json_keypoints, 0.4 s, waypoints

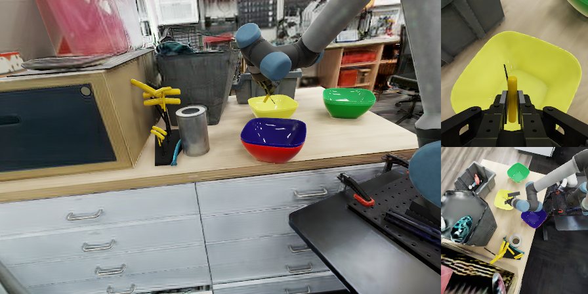R 644 38 150, 37 -54 -76, -93 -29 -24, 10. Camera -99 562 397, 81 -32 -48, -40 -91 -8
{"arm": {"points": [600.1, 102.6, 240.7, 658.3, 42.2, 153.5, 630.2, 33.3, 146.2]}}

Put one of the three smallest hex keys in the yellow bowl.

{"arm": {"points": [599.4, 102.3, 225.0, 652.8, 40.4, 136.6, 634.2, 34.5, 131.8]}}
